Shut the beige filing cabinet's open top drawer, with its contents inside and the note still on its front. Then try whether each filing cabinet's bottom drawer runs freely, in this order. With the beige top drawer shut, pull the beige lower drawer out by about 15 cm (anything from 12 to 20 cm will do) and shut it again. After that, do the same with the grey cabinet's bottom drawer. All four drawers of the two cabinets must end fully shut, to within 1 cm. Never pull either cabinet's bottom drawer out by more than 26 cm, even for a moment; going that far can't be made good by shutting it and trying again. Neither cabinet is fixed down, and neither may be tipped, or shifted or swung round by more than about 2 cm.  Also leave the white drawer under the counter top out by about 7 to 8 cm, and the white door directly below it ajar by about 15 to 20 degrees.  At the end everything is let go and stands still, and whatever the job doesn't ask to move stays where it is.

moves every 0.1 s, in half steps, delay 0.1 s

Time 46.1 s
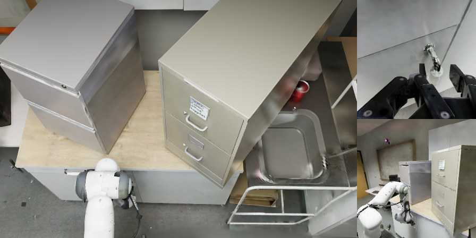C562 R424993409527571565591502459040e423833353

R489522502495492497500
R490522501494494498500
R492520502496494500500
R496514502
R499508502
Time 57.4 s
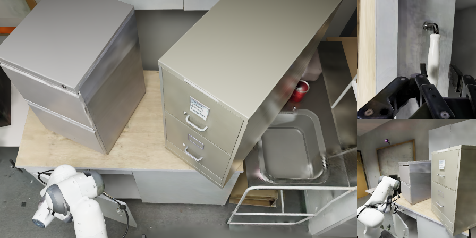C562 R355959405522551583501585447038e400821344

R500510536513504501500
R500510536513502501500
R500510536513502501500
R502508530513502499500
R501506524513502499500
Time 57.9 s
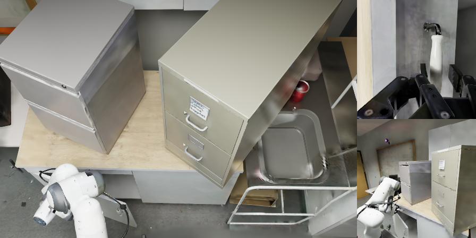C562 R356960408523550583499586449038e400823345

R497502519510500499500
R495500518510500499500
R496498517510500499500
R498500518510500499500
R497500515510498499500
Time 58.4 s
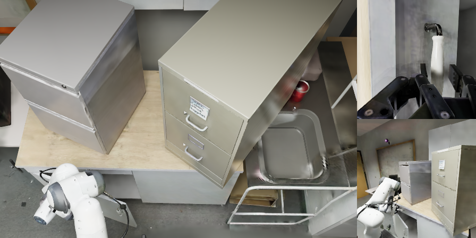C562 R356960410524549584498587450038e400824346

R499502509506498499500
R500502504
hold
hold
hold
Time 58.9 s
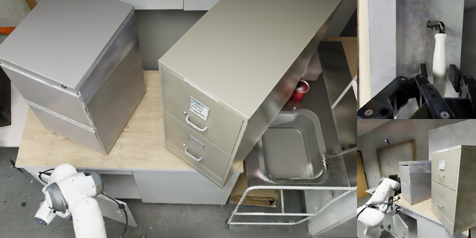C562 R356961411523546586499588453038e398826346

hold
hold
R501498498500500500463
R501498498500500500463
R501498498500500500466
R501498498500500500475
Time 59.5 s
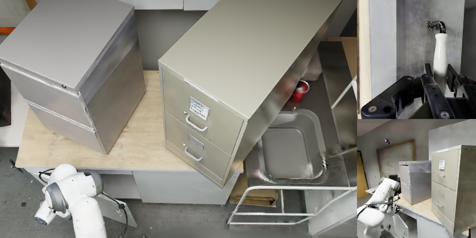C562 R356961411523546586499588453016e398826346

R501498498500500500485
R502496501500500500488
R502496501500500500488
R502496501500500500488
R502496501
R502496501
R502496501
R502496501
R501496484
R501496465
R501496443
R500496426
R500496419
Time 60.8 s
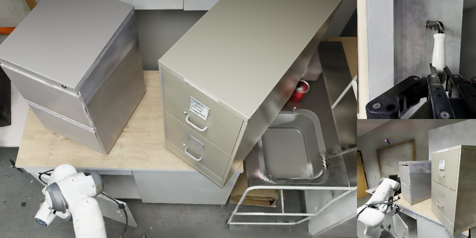C562 R356961408523546586499588453012e398826346

R500496431
R499496435
R500496441
R501496443
R502496446
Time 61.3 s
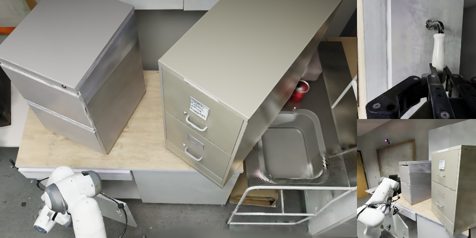C562 R355961401522546586499588453012e397825345

R500496448
R501496451
R501496451
R500496452
R501494458
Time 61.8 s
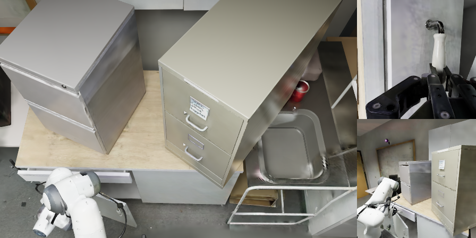C562 R355961398522546586499588453012e396824345

R500496464
R501494469
R501494472
R501494472
R501494472
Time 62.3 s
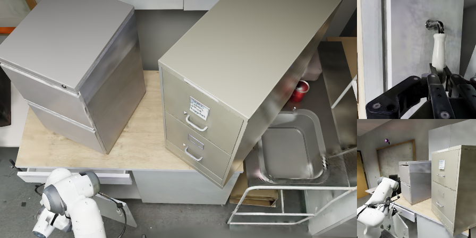C562 R355961396522546586499588453012e396824344

R502494475
R500494481
R502494489
R500494496
R502494501
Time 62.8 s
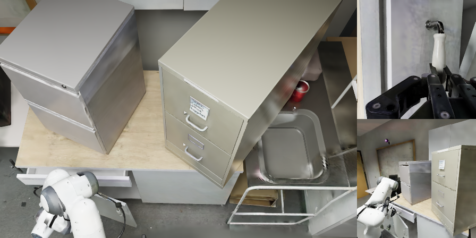C562 R355961392523547585499588452012e395823343

R501494503
R501494506
R501494506
R501496503500500500533
R501498498500500500533
R498494489500500500532
